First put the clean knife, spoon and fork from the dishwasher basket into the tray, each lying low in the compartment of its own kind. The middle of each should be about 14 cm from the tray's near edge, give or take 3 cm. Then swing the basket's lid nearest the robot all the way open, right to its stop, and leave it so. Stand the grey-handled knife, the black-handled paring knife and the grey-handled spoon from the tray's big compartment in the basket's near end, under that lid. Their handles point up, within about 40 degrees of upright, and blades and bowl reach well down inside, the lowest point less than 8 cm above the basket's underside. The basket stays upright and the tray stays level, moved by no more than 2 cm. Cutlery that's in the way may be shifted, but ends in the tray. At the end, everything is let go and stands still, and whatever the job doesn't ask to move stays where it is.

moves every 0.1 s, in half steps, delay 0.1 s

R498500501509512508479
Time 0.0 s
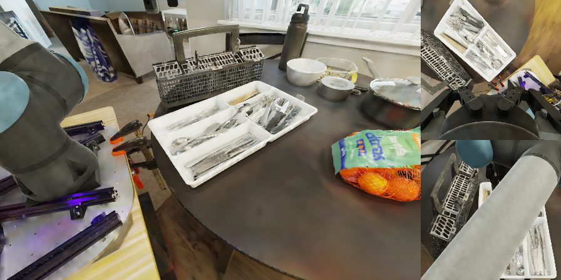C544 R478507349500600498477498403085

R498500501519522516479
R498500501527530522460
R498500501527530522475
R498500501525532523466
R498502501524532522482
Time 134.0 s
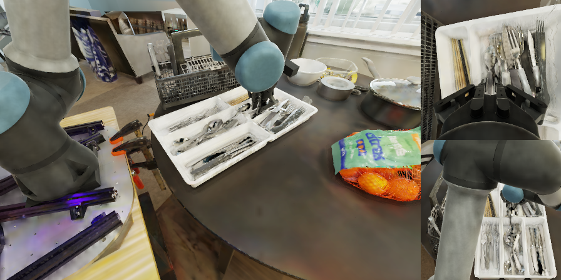C544 R538584379502597525552520417018

R503494500
R503494500
R503494500
R501496502
hold
hold
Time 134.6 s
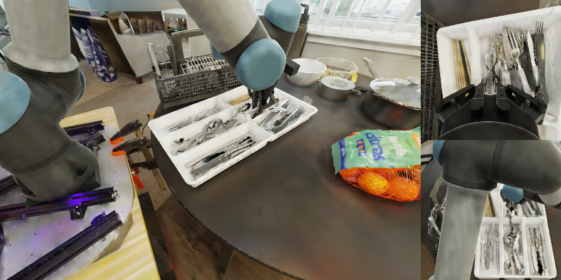C544 R539583379502597525552520417018

hold
R501498502499500490500
R503498503497500481500
R503498503498500486500
R501498504498498486500
R501500504498498483500
R501500504499498480500
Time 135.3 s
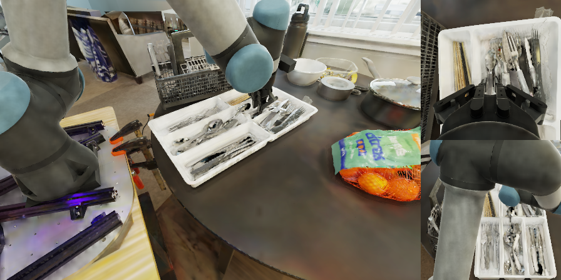C544 R539582379513596524554513417018

R503502503499500490500
R500504503500500494500
R498506501
R496508501
R496510501
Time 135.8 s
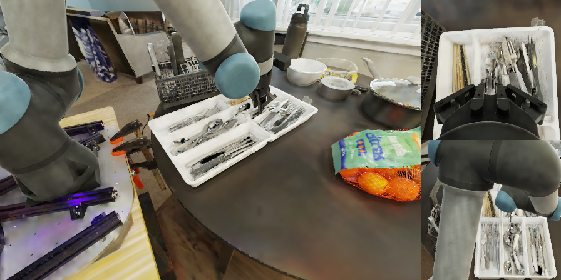C544 R540582380521595523555508417018

R496512501
R496510501
R496510501
R496510501
R496510501
R496510501
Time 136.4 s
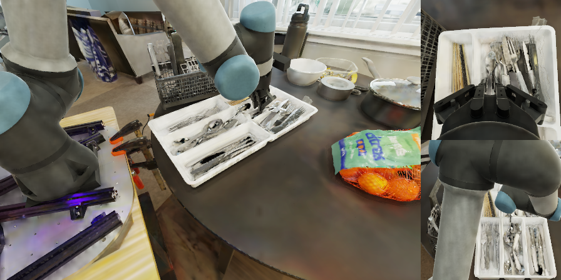C544 R540583380521595523555508417018

R497508500
R499506498
R499504498
R500504500
hold
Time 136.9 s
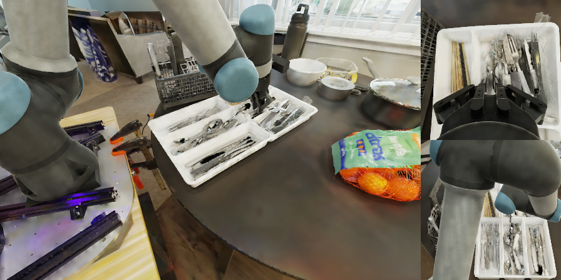C544 R540584380520595523555509417018

R502504499
hold
R502504499
R500500500
hold
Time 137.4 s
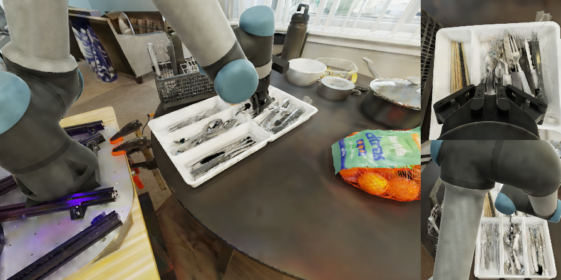C544 R540585380520595523555509417018

hold
hold
R500500500500500500482
R500500500500500500482
R500500500500500500484
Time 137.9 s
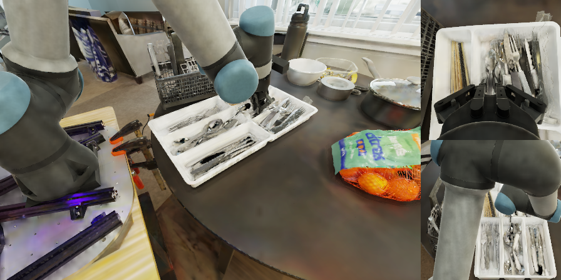C544 R540585380520595523555509417014

R500500500500500500488
R500500500500500500488
R500500500500500500488
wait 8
R506492500
R511484501
R520476504
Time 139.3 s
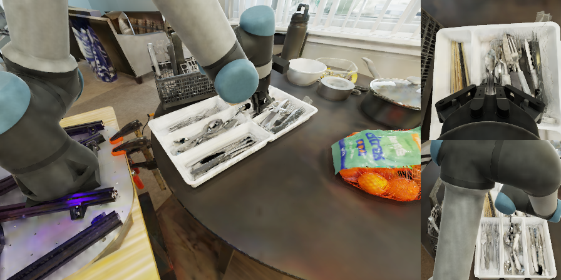C544 R540584380520595523555509417012

R522470507
R528464510
R529462515
R527448519
R522436523
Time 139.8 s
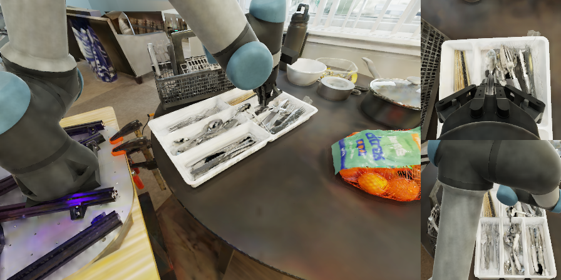C544 R545578382520595523555509417012

R501416523500500500490
R484408522501502502490
R453400517501504504490
R438400514502506506490
R424400513504506507490
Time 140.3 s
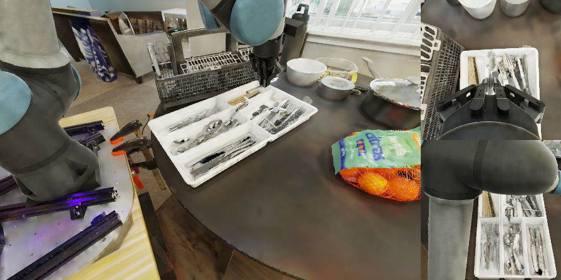C544 R541560386518596523554511416012

R424402513504506507490
R421404513504504507490
R421404513501504507490
R421404513504506507490
R423404512504506507490
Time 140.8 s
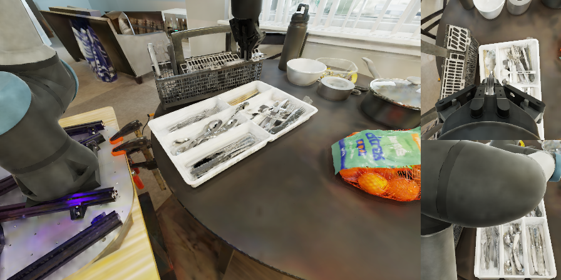C544 R523539388512596524549516414012

R423404512504506507490
R423404512501504507490
R424402513501506507490
R424402513504506507490
R453436509503504503490
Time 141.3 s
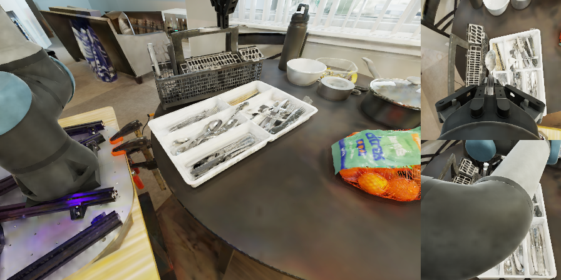C544 R506518390507597525543520412012

R480470504
R500494503
R500496503
R500496503
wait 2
R492508499502502506490
R465534496508510525490
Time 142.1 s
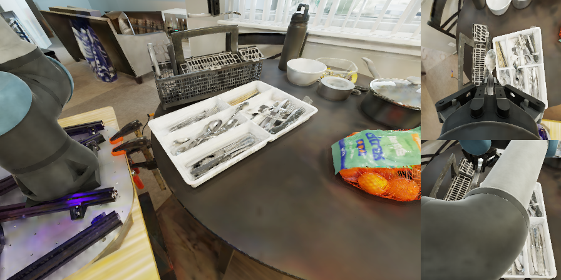C544 R501513391506596526542521412012

R430568492514522549490
R394590491520536575490
R370590496523550594490
R359572506526562610490
R368544516526572615490
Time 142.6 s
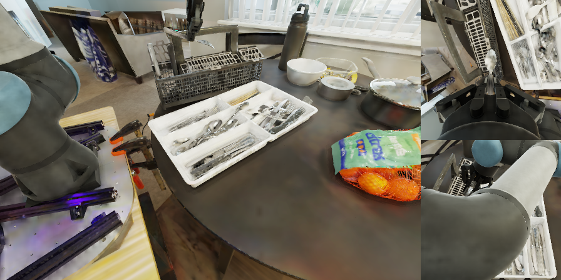C544 R480528391468584543502546411012

R392518525526578618490
R424496529522580616490
R457486527518576609490
R483484520513566592490
R499488514509552572490
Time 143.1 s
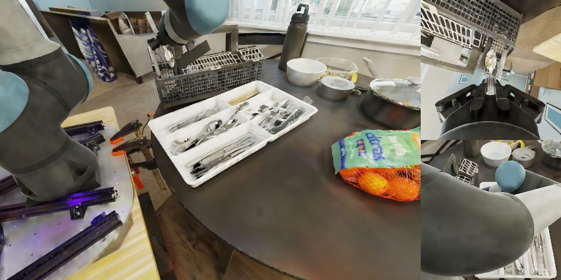C544 R460529397452532582420522444012

R505494506505532546490
R504498502503514521490
R502502499502504506490
hold
hold
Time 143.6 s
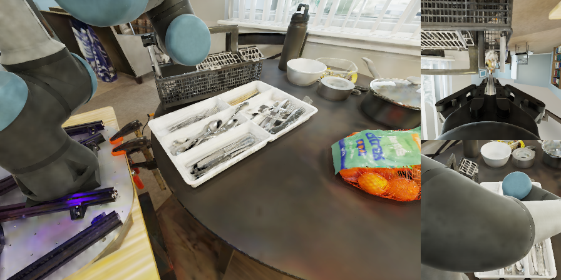C544 R461528398462517591408501461012

hold
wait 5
R500504500497500500490
R500520500496500498490
R498538501492498497490
R497558503490498495490
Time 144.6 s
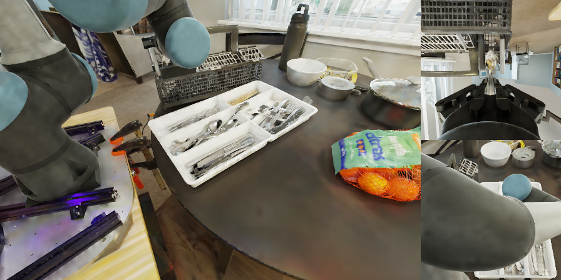C544 R461530398462518591408500462012

R497568505486498493490
R494576505486500493490
R494574505485500492490
R493572504486500493490
R494562505486502493490
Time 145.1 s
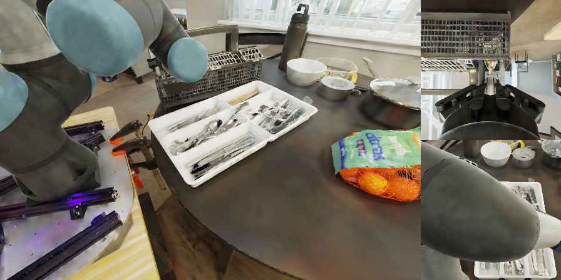C544 R461546398464529588408501462012

R491552505488502495490
R493538504490502495490
R494524502495500497490
R497510503
R497502503
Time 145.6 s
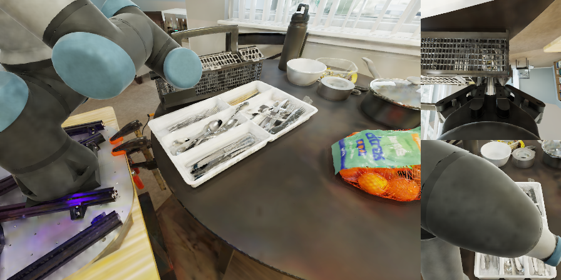C544 R460556399466537587407501463012

hold
hold
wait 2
R500500500499500498514
R500500500499500498507
R500500500500500500507
